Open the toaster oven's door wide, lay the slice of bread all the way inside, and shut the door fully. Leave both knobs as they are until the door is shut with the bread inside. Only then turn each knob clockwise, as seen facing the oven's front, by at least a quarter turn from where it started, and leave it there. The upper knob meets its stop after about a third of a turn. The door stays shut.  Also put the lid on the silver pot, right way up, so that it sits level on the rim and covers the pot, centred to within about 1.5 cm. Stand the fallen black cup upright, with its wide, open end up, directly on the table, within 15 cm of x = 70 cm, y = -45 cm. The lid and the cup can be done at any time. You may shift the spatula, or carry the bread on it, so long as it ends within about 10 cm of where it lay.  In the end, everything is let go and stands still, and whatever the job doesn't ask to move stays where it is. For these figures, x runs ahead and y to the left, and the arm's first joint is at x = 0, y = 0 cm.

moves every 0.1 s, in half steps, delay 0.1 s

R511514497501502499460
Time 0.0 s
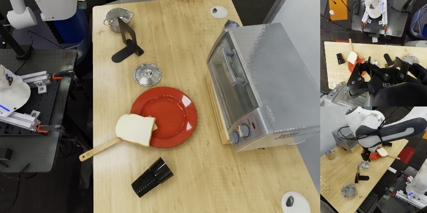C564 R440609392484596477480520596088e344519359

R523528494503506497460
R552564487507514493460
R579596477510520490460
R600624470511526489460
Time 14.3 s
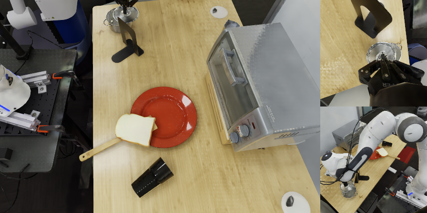C564 R460665452489599495402490519003e402539374

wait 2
R496500501
R490500501
R476504507
R462506510
R449510512
R442512510
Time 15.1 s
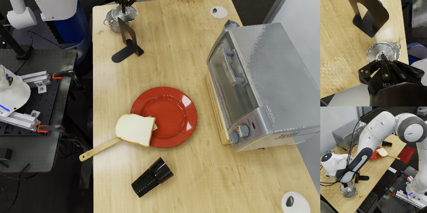C564 R456666454489599496403490520003e402539375

R451514505
R460516497
R474516492
R486518489
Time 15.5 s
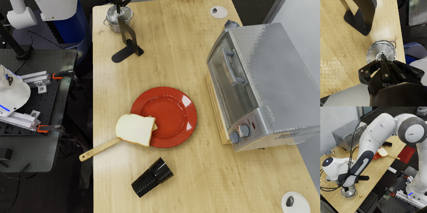C564 R450669456488599496403489520003e402539376

R493516487
R496516490
R497514489
R497514489
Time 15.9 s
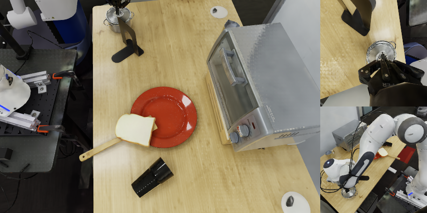C564 R450670456488599496403489520003e402540376

R497512489
R497512489
R497512489
R497512489
R497512489
R496512487
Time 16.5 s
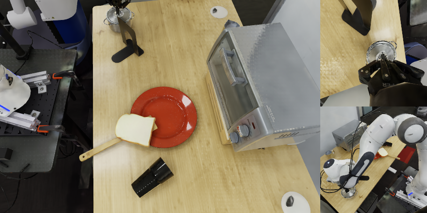C564 R450671456489599496402490520003e402540376

R496510487
R496510487
R494510489
R496508487497500500540
R496504487497500500540
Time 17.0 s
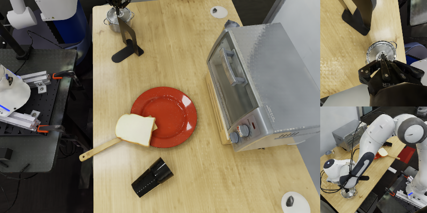C564 R450671456489599496402490520005e402540376

R499482490497500500539
R503456497500500500531
R524432479497498497521
R542408460494498497512
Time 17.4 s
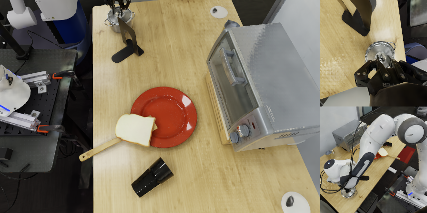C564 R451670456490599496402491520042e401539375

R570400423489494494500
R590398395486490492500
R602404376483488489500
R608410368482486487500
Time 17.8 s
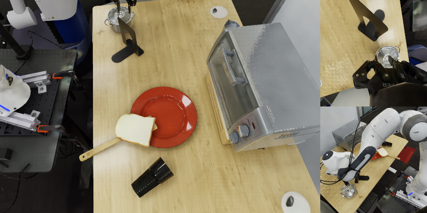C564 R462660446495600492402496519046e398535373

R608414368480486489500
R608414371480486489500
R607414372480486489500
R607414375480486489500
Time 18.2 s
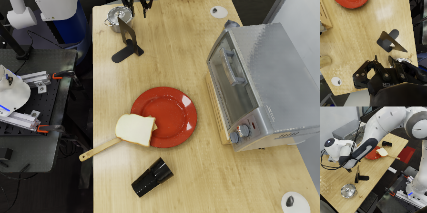C564 R482649424505598482401507514046e396532368

R605414373480486489500
R607416375482486490500
R607416375482486490500
R607416375482486490500
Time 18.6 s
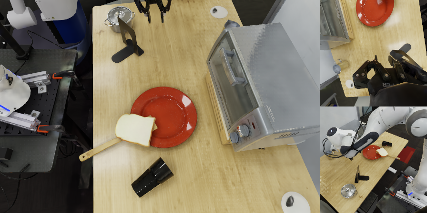C564 R500640405514596474402517508046e396532364

R608416376482488490500
R608418379482488490500
R609422380480488492500
R614426382480488492500
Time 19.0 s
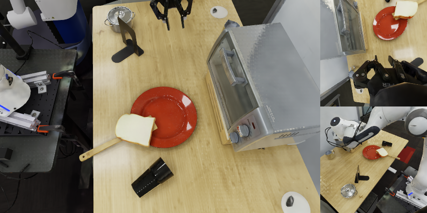C564 R515630388523592467403525502046e397532361

R617432382482488493500
R619434382483488492500
R624436383483488492500
R625434385484488490500
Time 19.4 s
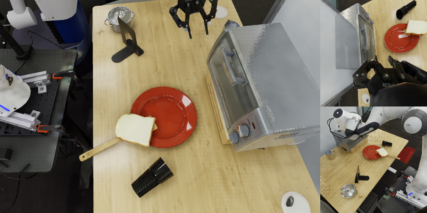C564 R534618366532585458406532494046e402535358

R621444394487488490500
R617454402487488490500
R583488433491490494500
R552518461497494497500
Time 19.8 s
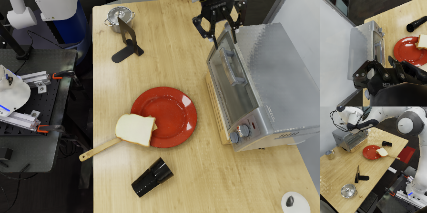C564 R548612350539580453408537488046e407540355

R528528486
R517524497
R511508500
R510496499
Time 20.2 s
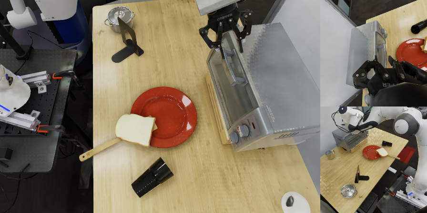C564 R551617348539580454408537486046e410543354

R508490497
R508490497
R508490497
R508490497
R506492497
R506496497
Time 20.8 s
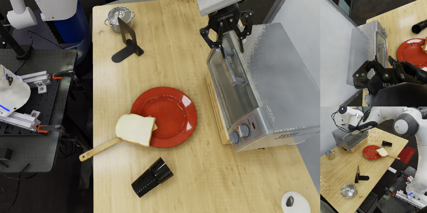C564 R551616348540579454408538486046e411543354

hold
hold
hold
hold
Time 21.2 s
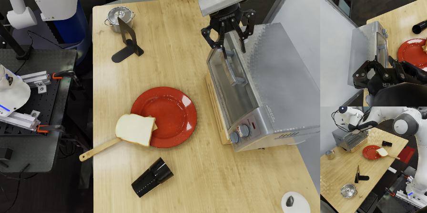C564 R552616348540579454409538487046e411543354

R497500503
R497498503
R496498501
hold
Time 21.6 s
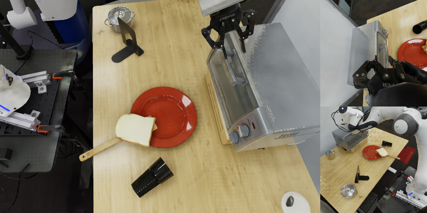C564 R552616348540580454409538486046e411544354

R496500499
R496500499
R497500500
R496500501
R496500501
R496500501
R497500500
R496500499
R496500499
R494504500
R493510501
R490522501499500501500
R487536502
R487546502
R489550500
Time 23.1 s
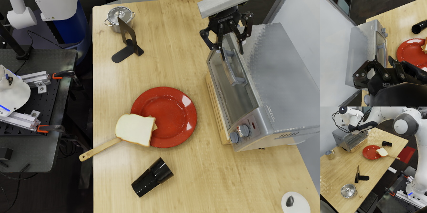C564 R551619348538580454408536486046e411544354

R493550499
R497548497499500493500
R500546494497498492500
R501546493499498490500
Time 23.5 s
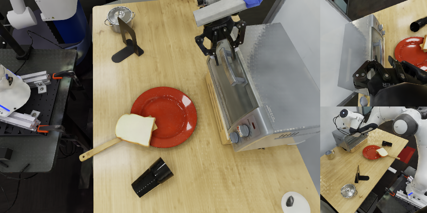C564 R548626349536581454407534486046e412544353

R499538493499500490500
R493530493499500490500
R486516492499500490500
R477510492499500490500
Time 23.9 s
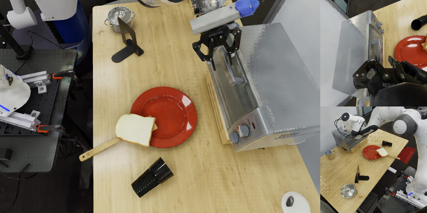C564 R548631348537581454407535486046e411544353

R463504489500500489500
R450498488500500486500
R439500485500500483500
R429506484500500480500
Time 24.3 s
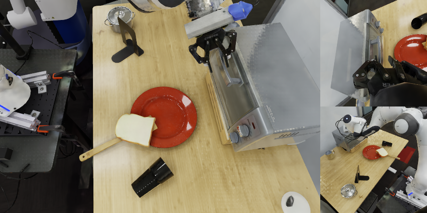C564 R545633348539580455408537486046e410542353

R424514484500500480500
R419522482501500479500
R418528484503500477500
R416532485505498477500
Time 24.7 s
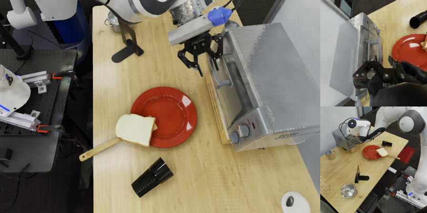C564 R536636346547576454412545486046e403537352

R416536488505498477500
R416540491505498477500
R418546495507498476500
R418552498507498476500
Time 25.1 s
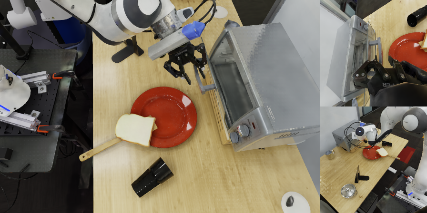C564 R528642343553571455417553485046e400534352

R422560499508498474500
R425566499510498473500
R431570502511498474500
R438572503511498474500
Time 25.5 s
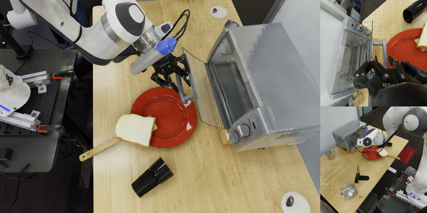C564 R518654341563564456425565486046e399533352

R451572502510498476500
R460572500507500476500
R469568503507500479500
R473562504507498482500
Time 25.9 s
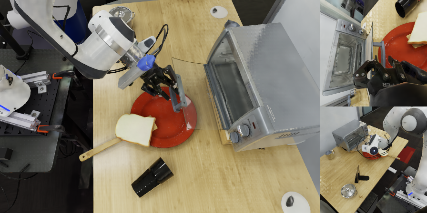C564 R510665340569558458432572488046e401535352

R479548507506498486500
R480534506504498490500
R480518506503498494500
R480508506503496494500
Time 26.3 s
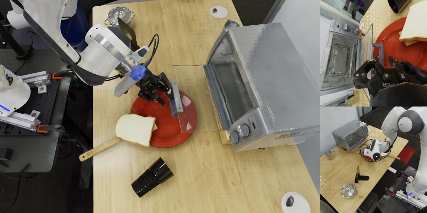C564 R508672340571556458435575489046e404537353

R470480504503496494500
R459460502504496496500
R439440499504500496500
R425426496504502493500
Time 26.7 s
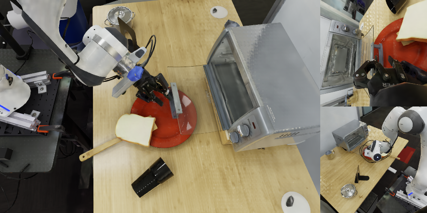C564 R505671339572555458435576488046e402535353

R388442488510522484500
R356464478518540476500
R326484474522558466500
R315496474525568460500
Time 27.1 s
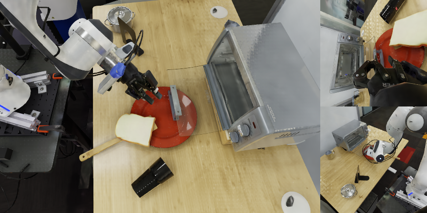C564 R494665337570552452441580500046e394530354

R315496474525570460500
R323494474525570457500
R371512474520550466500
R415532478514534474500
